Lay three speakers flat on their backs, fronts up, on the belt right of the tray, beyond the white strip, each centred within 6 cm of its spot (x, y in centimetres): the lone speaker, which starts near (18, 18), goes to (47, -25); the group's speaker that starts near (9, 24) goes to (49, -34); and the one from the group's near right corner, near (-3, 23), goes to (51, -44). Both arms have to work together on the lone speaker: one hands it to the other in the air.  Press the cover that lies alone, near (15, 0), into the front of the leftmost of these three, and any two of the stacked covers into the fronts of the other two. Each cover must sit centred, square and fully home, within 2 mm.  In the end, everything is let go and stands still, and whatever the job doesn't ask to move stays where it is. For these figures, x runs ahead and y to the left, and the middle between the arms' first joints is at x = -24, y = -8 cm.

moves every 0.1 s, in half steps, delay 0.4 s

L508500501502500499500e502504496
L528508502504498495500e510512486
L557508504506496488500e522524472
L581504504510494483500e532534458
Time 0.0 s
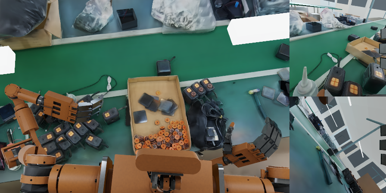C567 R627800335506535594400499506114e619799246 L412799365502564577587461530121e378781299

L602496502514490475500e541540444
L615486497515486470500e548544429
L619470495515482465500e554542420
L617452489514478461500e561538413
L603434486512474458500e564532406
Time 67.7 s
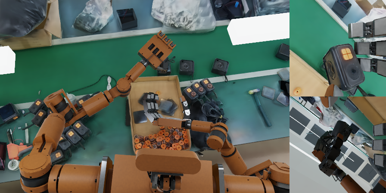C567 R539793371525475594592537485099e624796271 L522784420485599506488493599041e415761331

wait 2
R495502511498502501500e496498508
R480510538495508503500e479496529
R462518568492516503500e457492554
R446520590492520503500e441484573
R432514599496522501500e431474583
R424500597502522499500e424464587
R424486587508518497500e428458578
R434478573509516496500e437456566
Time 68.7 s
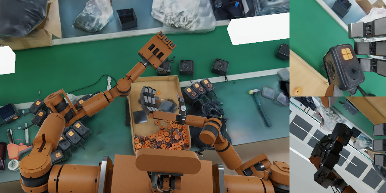C567 R534796382534480592589538475099e619795278 L523784420485599505488493599041e415761331

R449476556509512496500e447462550
R470482533507506495500e469476529
R486488512e486490512
R498498504
hold
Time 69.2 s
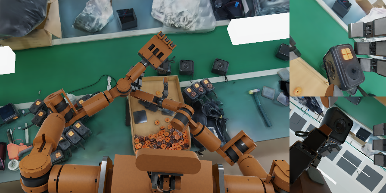C567 R517795404550478584584538460099e602786297 L523784420485599505488493599041e415761331

hold
hold
hold
R506498505
R512498511500500497500
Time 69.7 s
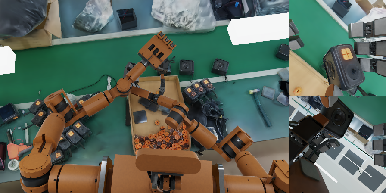C567 R514793407551475582584537460099e598783301 L523784420485599505488493599041e415761331

R517498517499502496500
R521498519498502494500
R522498521500502493500
R521498522498502494505
R518498522499500496505e515486521
R515498518e515490518
R515498518
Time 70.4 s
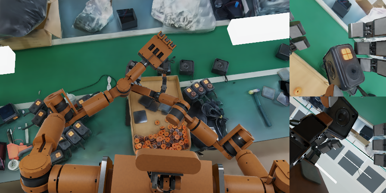C567 R517793410550474582585535459099e599782303 L523784420485599505488493599041e415761331

R515498521
R513498518
R509498516500500500495
R510498518500500500495
R506498513500502500485
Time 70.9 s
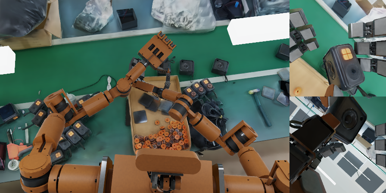C567 R521792416549472582586532459103e602779307 L523784420485599505488493599041e415761331

R501500504500502500483
R498500501500500500487
R498502501500500500484
hold
hold
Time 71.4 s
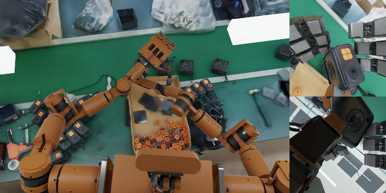C567 R524792419550472582585531458080e603778309 L523784420485599505488493599041e415761331

L500498500500500500515
L500500500500500500515
hold
hold
hold
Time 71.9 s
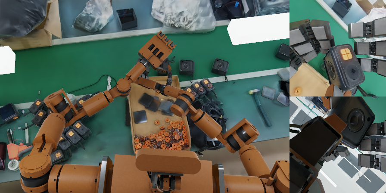C567 R524793420550472582585531458065e603778310 L523784420485599505488493599046e415761331

hold
L500498500500500500523
L500496500500500500523
L497486500500500500509
L496476501
